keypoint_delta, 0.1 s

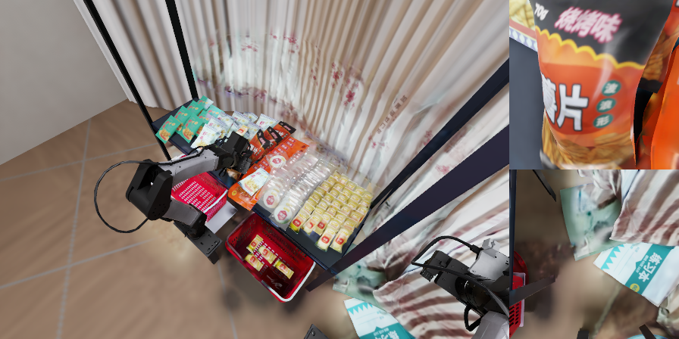R 451 561 89, 29 89 35, 75 1 -66, 94. L -82 750 591, 9 79 60, 90 19 -39, 93. Camera 867, 0 81 59, 100 0 0

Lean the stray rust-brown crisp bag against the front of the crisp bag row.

R500500500 L501502501502502498494499501
